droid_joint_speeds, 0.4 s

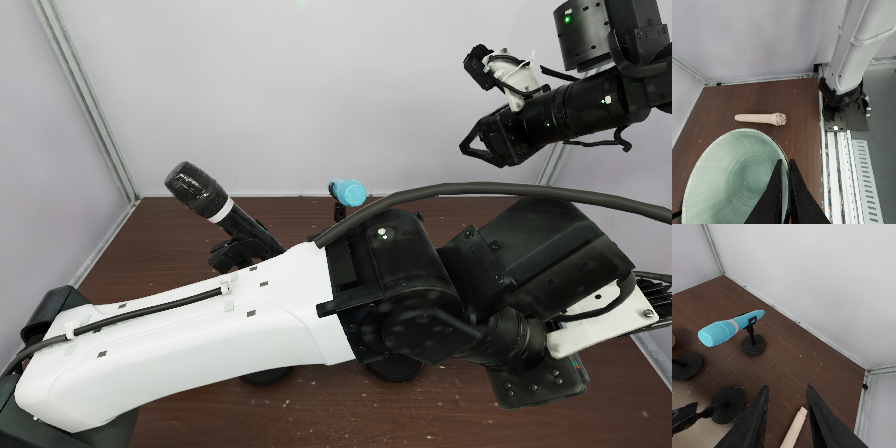R joints 28 88 102 -51 -1 -13, 376 -197 355, 70 38 -60, 58 -80 18, 39. L joints -82 136 151 -56 -8 11, 104 -206 260, 23 -72 -66, -97 -10 -23, 9. Camera -86 8 581, 77 -1 -63, -1 -100 0

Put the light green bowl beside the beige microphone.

[0.00, 0.00, 0.00, 0.00, 0.00, 0.00, 0.57, 0.19, 0.28, -0.31, 0.55, 0.14, 0.08, 1.00]
